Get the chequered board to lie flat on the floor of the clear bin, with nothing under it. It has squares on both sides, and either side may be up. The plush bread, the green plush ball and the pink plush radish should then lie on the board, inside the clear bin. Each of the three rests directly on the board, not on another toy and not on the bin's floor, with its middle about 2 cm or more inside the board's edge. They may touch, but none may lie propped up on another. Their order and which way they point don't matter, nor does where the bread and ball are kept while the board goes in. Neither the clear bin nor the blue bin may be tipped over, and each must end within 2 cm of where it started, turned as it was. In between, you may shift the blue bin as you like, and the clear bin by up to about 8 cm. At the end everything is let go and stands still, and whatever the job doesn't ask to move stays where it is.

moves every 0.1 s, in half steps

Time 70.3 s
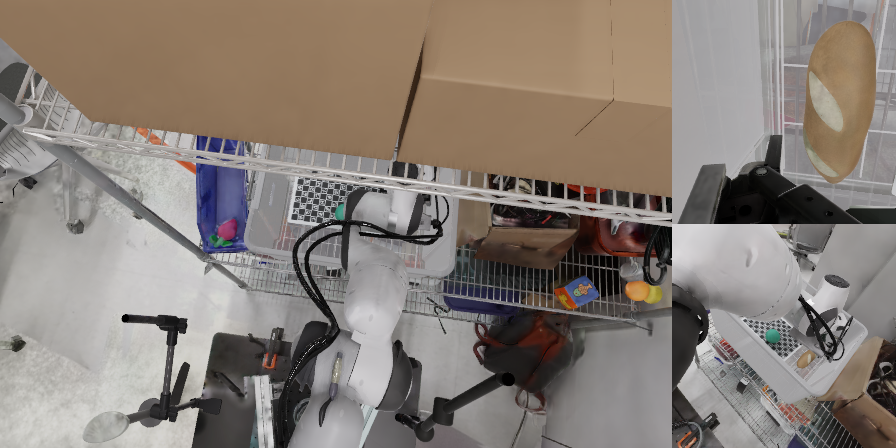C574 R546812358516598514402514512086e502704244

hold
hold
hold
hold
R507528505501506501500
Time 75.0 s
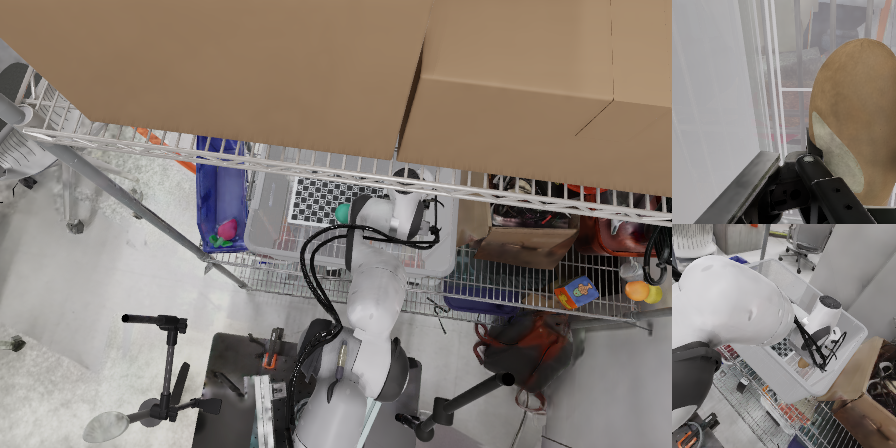C574 R550828360516598514403513518045e503721247

R471438513
R447426518
R427420523499496501490
R410426522
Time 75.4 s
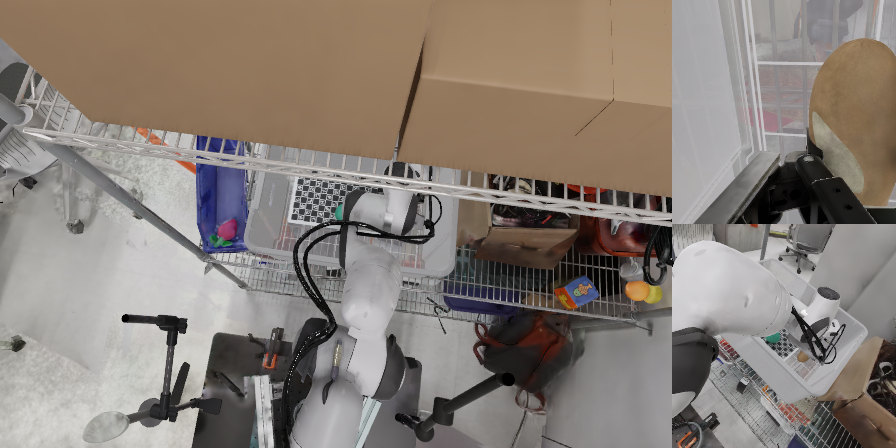C574 R544823364515598516402513516045e500718248

R401438519497498503490
R422452508
R427466506
R436476504
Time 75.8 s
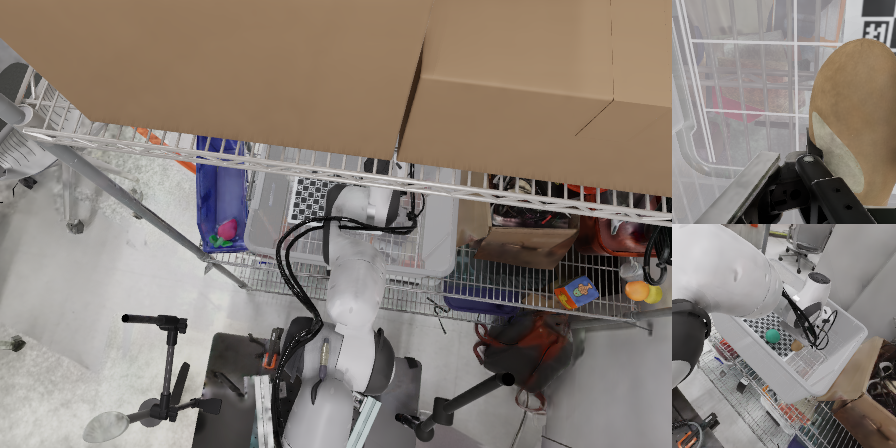C574 R531820368514598516402512514045e495716249

R453478502
R459486502
R464492502499502499490
R473494503
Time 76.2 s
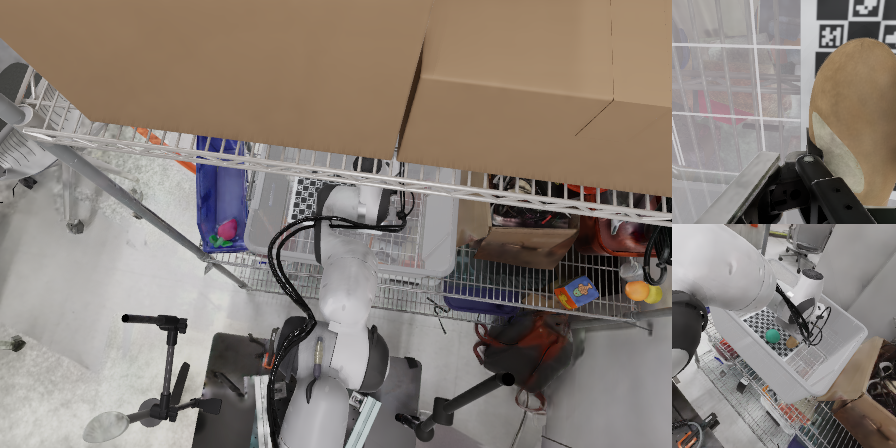C574 R525822369513598515402511514045e493716250

R483500502
R493502504
R500502506
R502498509
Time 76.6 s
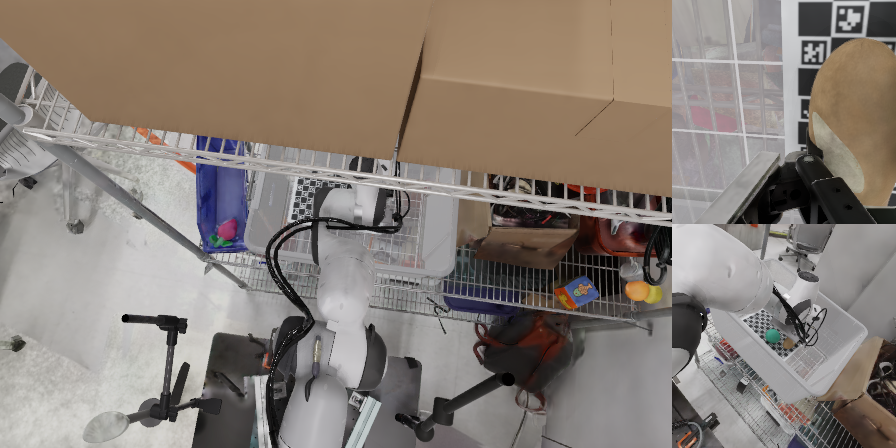C574 R523826367513598513402511513045e492718250

R504496513
R503494516
R505496517
R505498517
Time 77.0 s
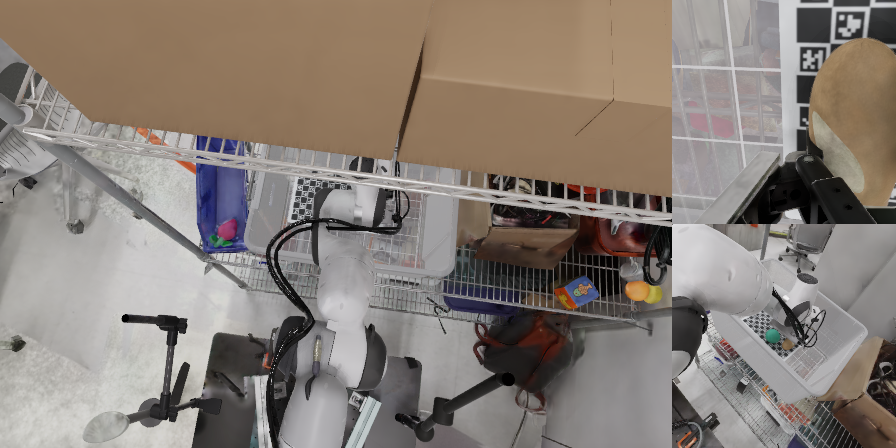C574 R523827367513598513402511513045e492719250

R505496517504502496531
R503494516503502497531
R504494513503502497531
R504492513503502497524
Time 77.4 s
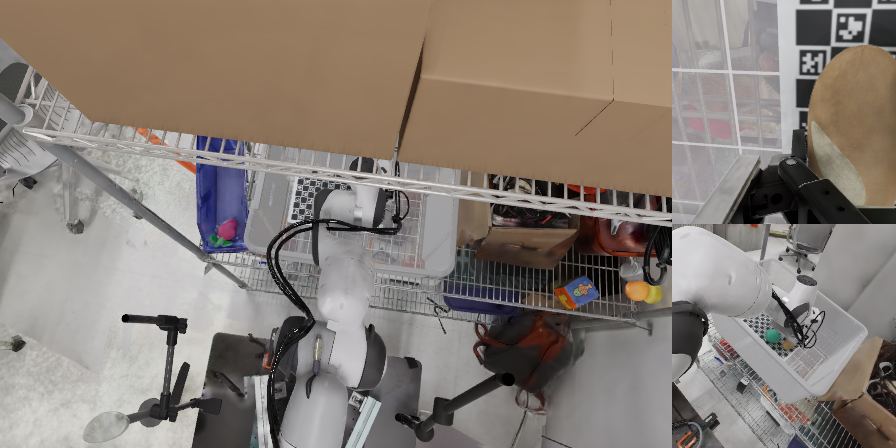C574 R523829367513598513402511513065e492720250

R503484516504502496514
R503480516504502496505
R502482511
R503490506
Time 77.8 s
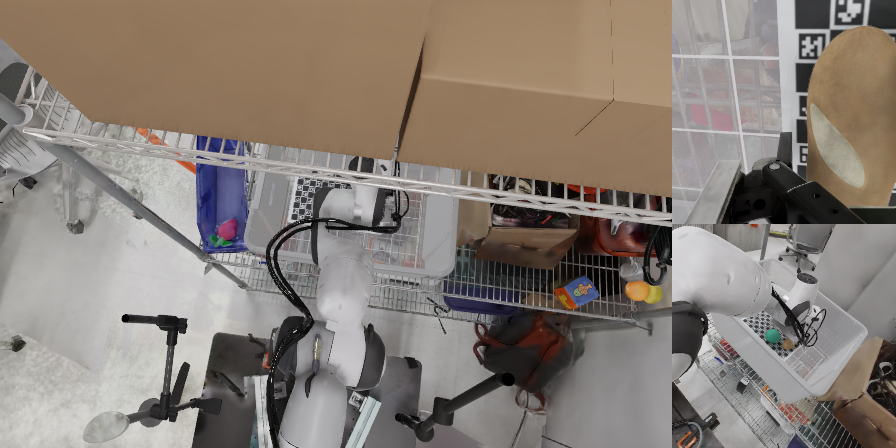C574 R523827369514598515402512515075e492721250

R503496500
R503500497
R503500497
R502500496
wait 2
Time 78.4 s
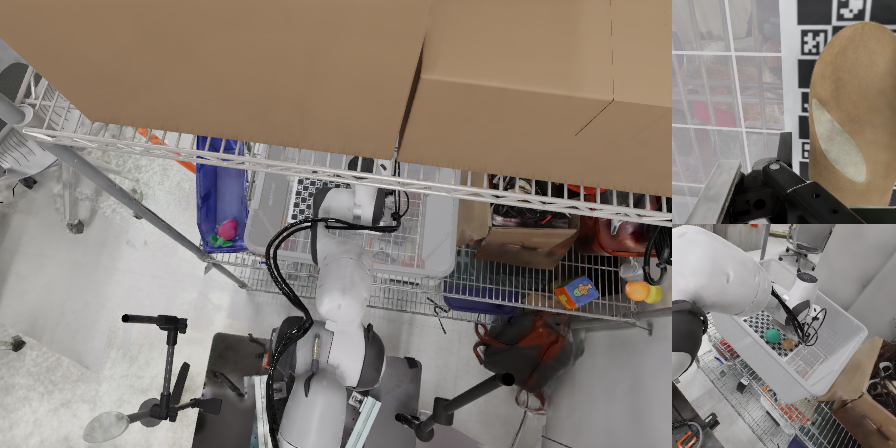C574 R523826369515598515402512515075e492721250

hold
hold
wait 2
R493464493
R488428487
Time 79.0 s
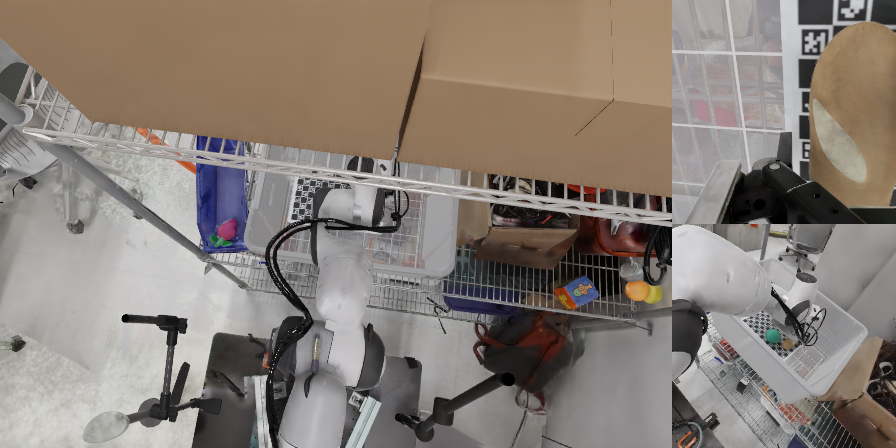C574 R523826370515598515402513515075e491719250

R477398480497502503500
R466380474496506504500
R441374464493514507500
R419374454490522509500
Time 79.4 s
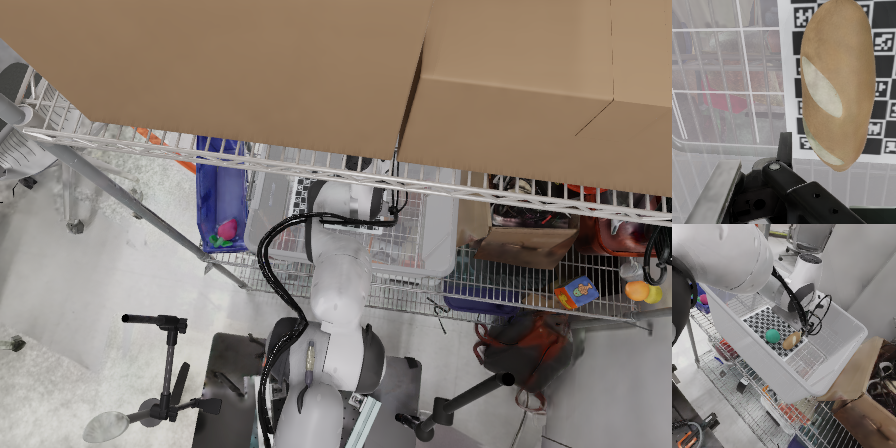C574 R520810370515597516403512519075e489706249

R395380449487532512500
R381384448486538515500
R371392449485542516500
R370400450486544518500
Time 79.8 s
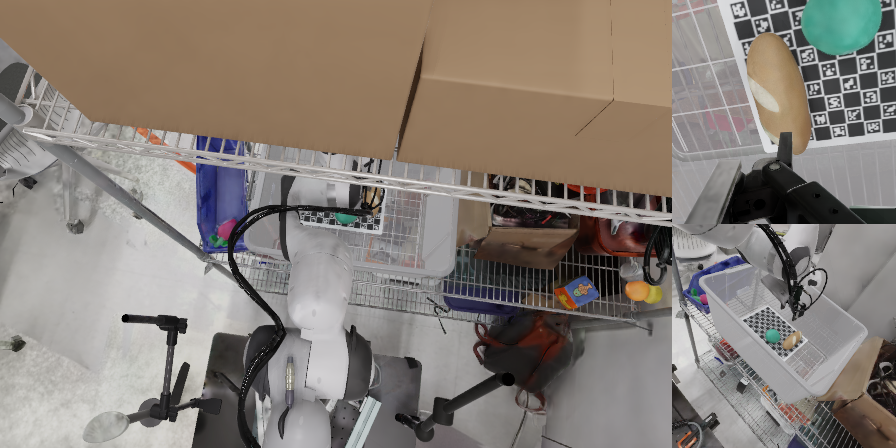C574 R506795367514598511406509533075e484694246

R368406452486546518495
R368412455486548518495
R379424458486544518490
R392434463488540516494
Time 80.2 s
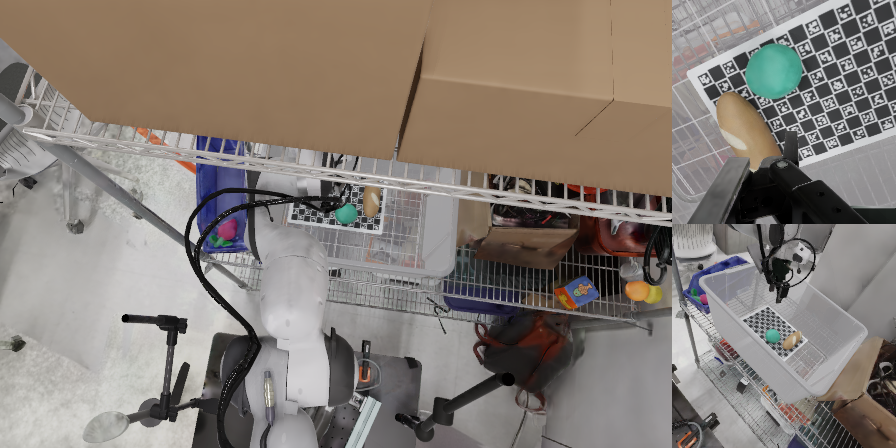C574 R485780361509600503417505556066e476686243

R404442468489536515495
R432460475489526512500
R430460476491524511495
R422458479491526514495
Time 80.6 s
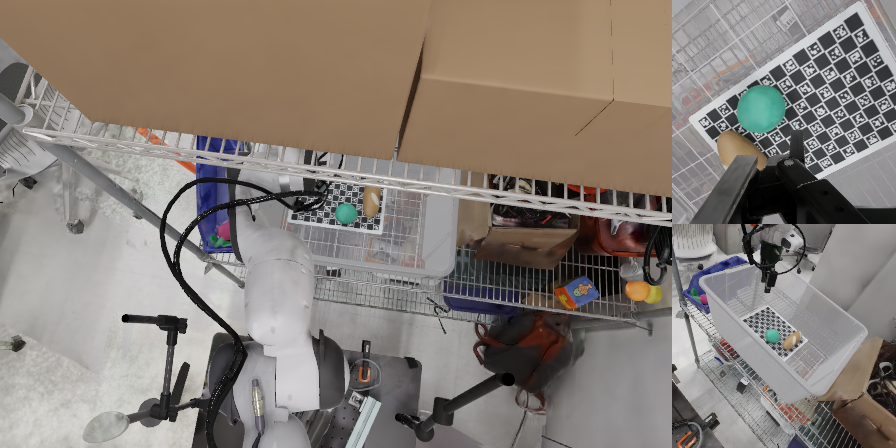C574 R475775358506600500425505566063e473683241

R409452479491530514500
R424458485492524512500
R419458484492524512494
R415458483491526514494
